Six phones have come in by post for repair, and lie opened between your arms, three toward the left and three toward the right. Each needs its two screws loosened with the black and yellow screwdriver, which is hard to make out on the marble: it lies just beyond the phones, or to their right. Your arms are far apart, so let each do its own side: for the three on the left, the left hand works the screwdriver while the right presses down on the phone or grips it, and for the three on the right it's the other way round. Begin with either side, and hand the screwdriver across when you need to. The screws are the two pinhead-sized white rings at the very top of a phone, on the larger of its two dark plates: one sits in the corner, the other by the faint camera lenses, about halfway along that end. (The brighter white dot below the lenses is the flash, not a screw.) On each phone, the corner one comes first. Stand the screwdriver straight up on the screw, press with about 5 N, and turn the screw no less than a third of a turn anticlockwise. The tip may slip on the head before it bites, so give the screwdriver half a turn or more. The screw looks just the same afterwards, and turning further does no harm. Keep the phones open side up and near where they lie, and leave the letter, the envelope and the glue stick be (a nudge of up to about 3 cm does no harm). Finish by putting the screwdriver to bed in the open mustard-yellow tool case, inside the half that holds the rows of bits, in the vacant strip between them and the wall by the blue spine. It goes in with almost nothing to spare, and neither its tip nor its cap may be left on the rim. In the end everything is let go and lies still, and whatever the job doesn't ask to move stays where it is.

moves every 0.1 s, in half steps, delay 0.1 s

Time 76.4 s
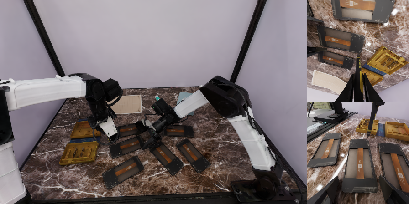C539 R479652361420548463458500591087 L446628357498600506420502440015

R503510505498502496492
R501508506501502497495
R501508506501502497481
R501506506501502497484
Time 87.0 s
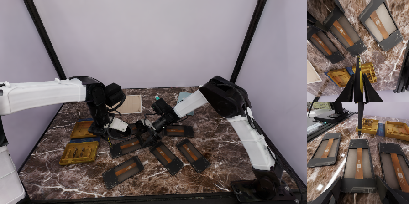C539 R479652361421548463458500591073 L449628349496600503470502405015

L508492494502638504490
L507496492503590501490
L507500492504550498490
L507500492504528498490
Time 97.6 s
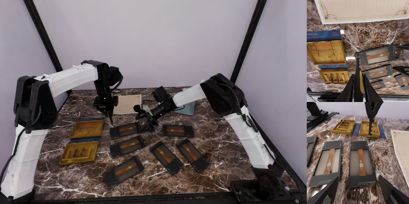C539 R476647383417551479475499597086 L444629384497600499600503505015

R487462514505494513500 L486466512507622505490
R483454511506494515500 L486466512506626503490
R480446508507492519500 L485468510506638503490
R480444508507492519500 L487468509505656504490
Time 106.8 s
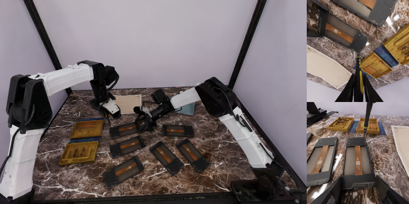C539 R475653386416550477474501597073 L439629384495600505434500425015

L503508505
L503510505
L503512505
L503514505
L503514505
L502514504
L502514504
L501514502
L501512502
L501512502
L501512502
L501512502
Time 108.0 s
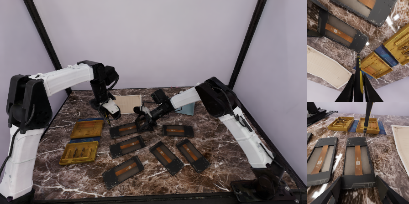C539 R475653386416550477474501597073 L439629384495600505433500425015

L501510502
L502504504
hold
hold
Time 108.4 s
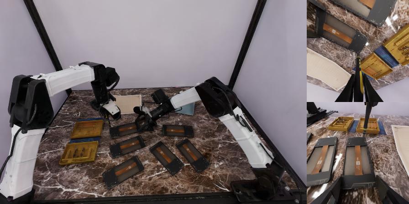C539 R475653386416550477474501597073 L439631384494600503433499426015

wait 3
L501510502
L501518502
L501524502
L501528502
L501528502502454499490
L500528500504410498490
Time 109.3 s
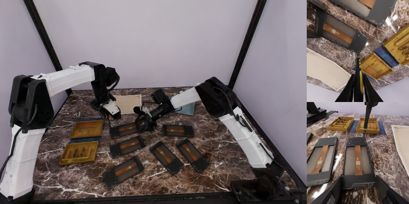C539 R475653386416550477474501597073 L439631384494600503434499425015

L498528492500398500490
L497528486494406501490
L498528488496390502490
L500526491498368501490
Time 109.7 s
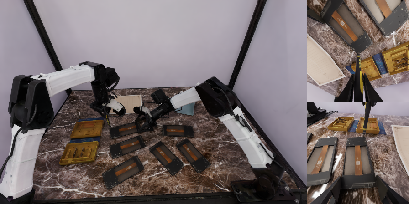C539 R475653386416550477474501597073 L439631383493600502468499405015

L500526491501348502490
L502528495503336501490
L507526492498360501490
L514528488495386498490
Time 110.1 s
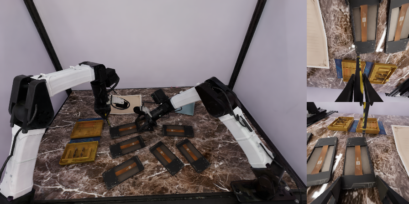C539 R475653386416550477474501597073 L439631382494600498531500405015

L513526491496380500490
L511526494499364503490
L511526494500346504490
L508528498501336506490
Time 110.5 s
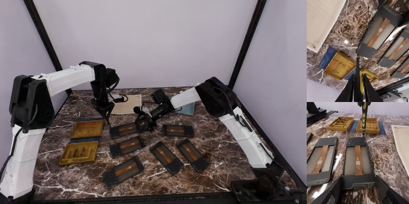C539 R475653386416550477474501597073 L440631382496600495577500437015

L516526501498360501490
L521526501498388496490
L517526502497382499490
L515528503497366504490
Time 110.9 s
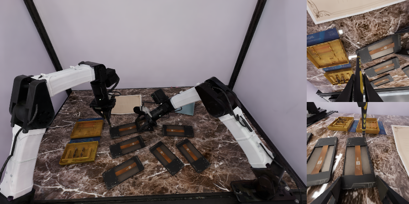C539 R475653386416550477474501597073 L442631382500600494600500494015

L513528504497346506490
L511528503495336507490
L512526510499360503490
L513528516502388499490
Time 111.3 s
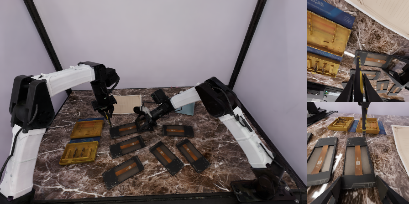C539 R475653386416550477474501597073 L443631383504600495582500557015

L511528512500382500490
L510528511498366501490
L506504508498392501490
L505480506499428503490
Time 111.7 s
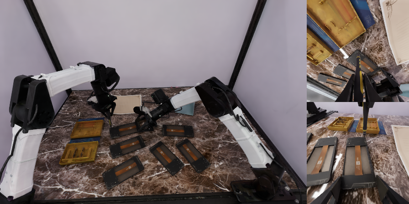C539 R475653386416550477474501597073 L443631384506600497540501592015

L505464502499462503490
L504448500499478503490
L493438479505500504490
L485436463510514506490
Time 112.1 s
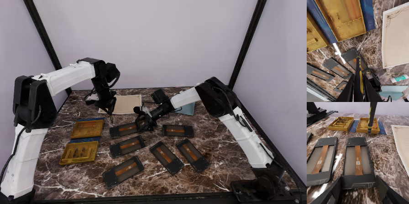C539 R475653386416550477474501597073 L445626388508600501520497598015

L479456450511528512490
L480456449514536513490
L488458459518542513490
L490472464518544513490
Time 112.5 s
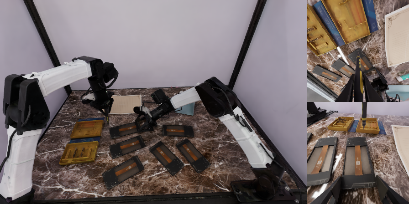C539 R475653386416550477474501597073 L442623382503600501530498595015

L492494475511544512490
L493504486506540511490
L496506497505536509490
L495510496502530508490
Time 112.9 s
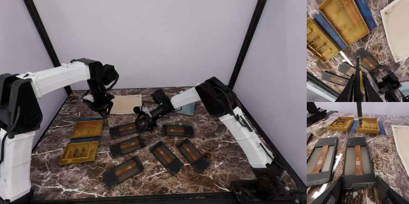C539 R475653386416550477474501597073 L442624379499600503547497588015

L496510493498568510490
L497510490498608513490
L497510490496644513490
L497510490497662515490
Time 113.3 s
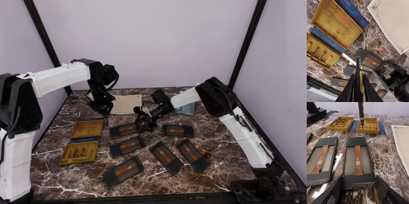C539 R475653386416550477474501597073 L442624379499600504572498569015

L497510490497672515490
L497510490497676515490
L497510490496678513490
L500508491496680513490
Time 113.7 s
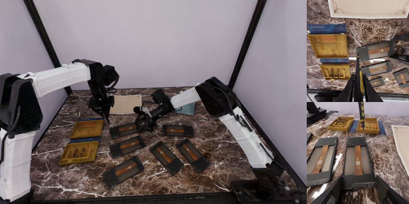C539 R475653386416550477474501597073 L442625379498600504600502500015

L500508491496680513490
L500508491496680513490
L500508491496680513490
L500508491496680513490
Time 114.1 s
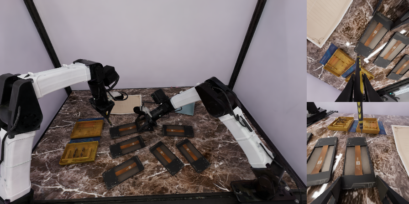C539 R475653386416550477474501597073 L442625378497600504568505427015

L502508490495682512490
L502508490495682512490
L502508490495682512490
L501508488495680512490
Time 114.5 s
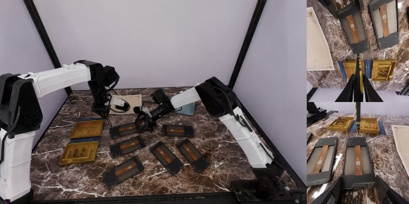C539 R475653386416550477474501597073 L442626378496600505491505400015

L501512488496632509490
L501514488497586506490
L501514488498546505490
L501514488497524504490
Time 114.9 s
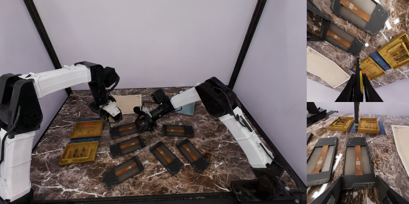C539 R475653386416550477474501597073 L441627378496600506437502423015

L500510487499514503490
L500508487499508503490
L499506485497506504490
L500502487
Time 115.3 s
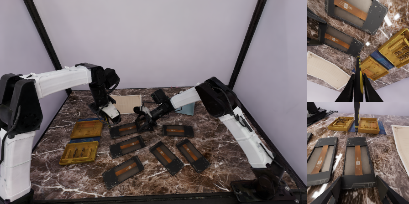C539 R475653386416550477474501597073 L441628378496600506431501427015

L501500488
L501500488
L501500488
L501500488
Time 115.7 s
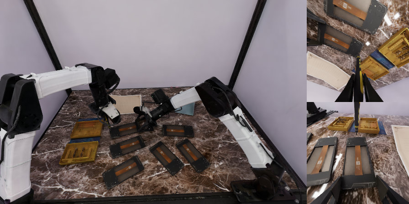C539 R475653386416550477474501597073 L441628377496600506431501428015

L500498491
L500496496
L500494500
L500494500
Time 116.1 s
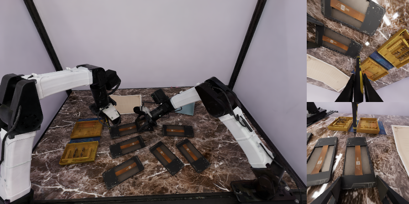C539 R475653386416550477474501597073 L441629376495600505430500429015

L500492500
L500494500
L500492500
L500494500
L500492500
L501494502
L501494502
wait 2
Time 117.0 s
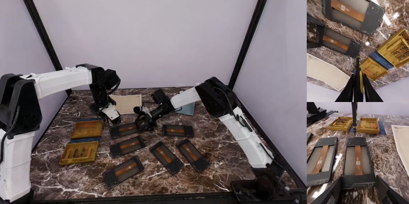C539 R475653386416550477474501597073 L441629376495600505430500429015

hold
L503500501
L502502499
L504504498
L504506498
L503508496
L503508496498498501490
L501508497
L502508499
L500510500496498502490
L500512500
L500512500
L501514502
L501514502
L503514501
L500514500
L500514500
L500514500
L499514498
L499514498
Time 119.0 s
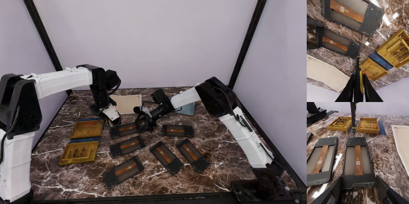C539 R475653386416550477474501597073 L442629376495600505430500429015

L499514498
L499512498
L499510498
L499506498
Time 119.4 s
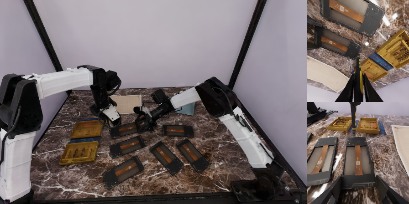C539 R475653386416550477474501597073 L442630376494600504430499428015

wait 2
L500510500
L500520500
L500524500
L500528500
L500528500499454498490
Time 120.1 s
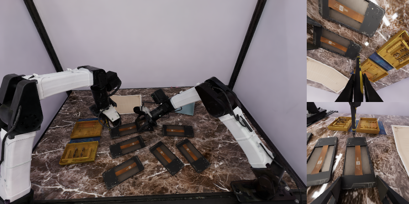C539 R475653386416550477474501597073 L441631375494600504430499428015

L499528498501408497490
L499528489496400500490
L498526483492410502490
L500526487494396501490
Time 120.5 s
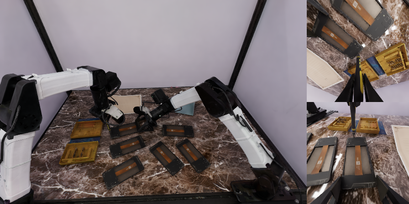C539 R475653386416550477474501597073 L441631375493600503457500410015

L501526488496374502490
L502526490498352501490
L503526492500340500490
L508526489496366497490
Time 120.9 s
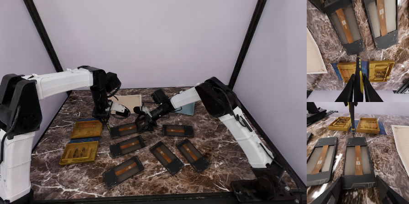C539 R475653386416550477474501597073 L441631373493600500511501401015

L512526489492396497490
L513526491491430496490
L511526492493412499490
L512526494496386500490
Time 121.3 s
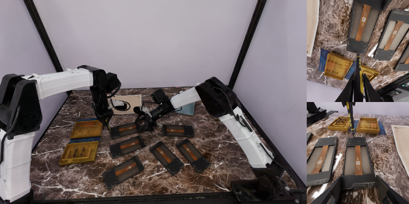C539 R475653386416550477474501597073 L442631372494600498558502418015

L513526495496358502490
L512526496497342504490
L515526499496370500490
L517526502495402496490
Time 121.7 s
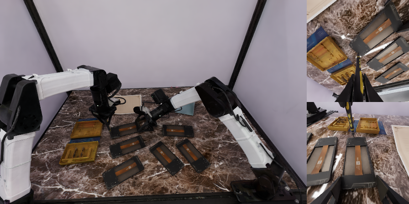C539 R475653386416550477474501597073 L443631372496600496594502466015

L518526504495432494490
L516526505495412496490
L516526505495382498490
L513526504495402498490
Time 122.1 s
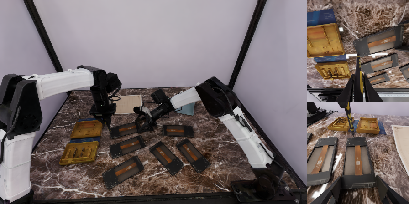C539 R475653386416550477474501597073 L444631372499600495600501507015

L511526503496432500490
L506526503496466500490
L506526503496482500490
L504526503496490500490
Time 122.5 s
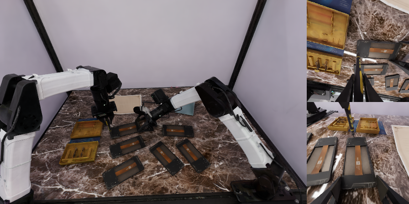C539 R475653386416550477474501597073 L445631373501600495592501539015

L504526503496494500490
L504526503
L504526503
L504526503
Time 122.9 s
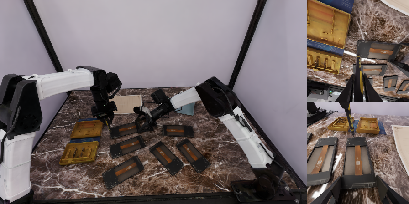C539 R475653386416550477474501597073 L445631373501600495591501542015

L504526503
L504526503
L504526503
L504526503
L504526503495454503490
L505526504493408504490
L510526511497400499490
L513526516501412497490
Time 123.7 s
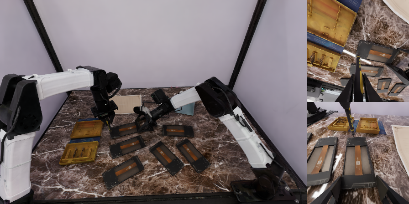C539 R475653386416550477474501597073 L445631373502600496580501560015

L510526515499396498490
L507526514496374500490
L506502512496396500490
L505478509497432499490
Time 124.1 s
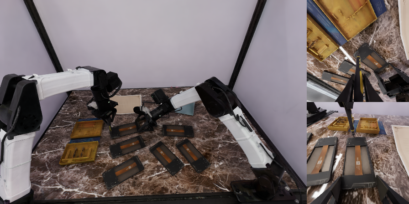C539 R475653386416550477474501597073 L446631374504600498543500590015

L503462505497464499490
L504446507499482498490
R500500500500500500517 L502420504508490494490
R500500500500500500517 L500406500517494489490
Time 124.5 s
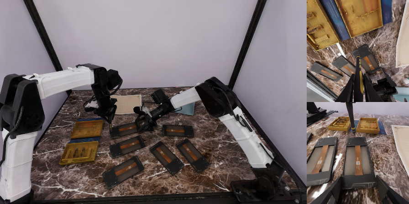C539 R475653386417550477474501597074 L447628376505600499523500597015

R498500501500500500514 L496416493517496489490
R496502509 L497414495520498487490
R489472510505502509500 L497424495519500488490
R483442511507502514500 L497440495515500490490
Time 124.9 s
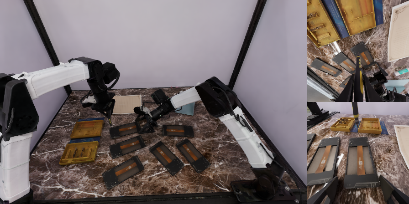C539 R476653385417550475472503596089 L447620376508600505521494598015

R477414512508502520500 L498454496512500494490
R475408513508504520500 L498460496511500494490
R467382510507502530500 L500454500514500493490
R457354509507500539500 L500446500517500489490
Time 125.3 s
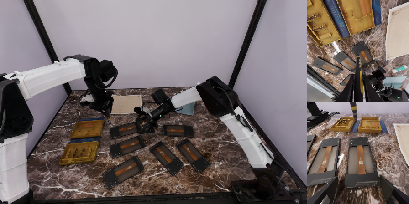C539 R476653385417550475474505596089 L446618375509599506521492597015

R455358510511498539500 L503446501517500489490
R455362510516494539500 L504450503515500490490
R455362508518492543500 L502456504514500493490
R449342502517490550500 L503480505507500496490
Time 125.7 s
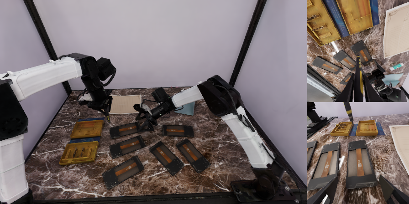C539 R475649385416548477479510597089 L446615375510599509521489597015

R452348503516490548500 L503482505507500496490
R456352502520490546500 L505480504506500495490
R452334498520488551500 L505498504501500497490
R459346499520488546500 L505498504
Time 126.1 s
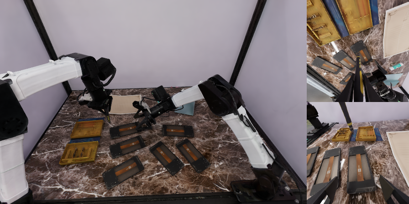C539 R473645385413544477480510597089 L446615375511599509521489597015

R461356498519488544500 L503498505
R464360496519488542500 L503502505
R474370484520490539500 L510482493507510492490
R481374472524490537500 L516464483513518486490
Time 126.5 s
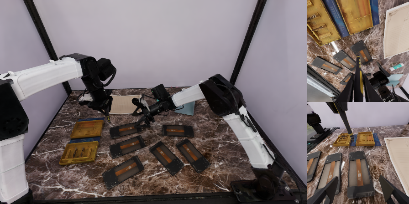C539 R471641385411539477480511597089 L446616375510599509521489597015

R489376452526492536500 L527466466517532480490
R491372444530496536500 L539458457520544474490
R492372441532500535500 L548460455523552470490
R490374446534502534500 L553468459522554468490
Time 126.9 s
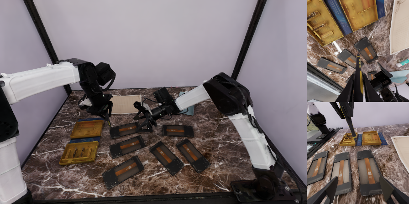C539 R475640375411539476480512597089 L448617368515599508531488594015

R489376454535504536460 L556478460522556468490
R490380455533506537460 L556482460522556468490
R492386455531508538472 L558478461524558467490
R490386455531508538500 L558472461524558465490
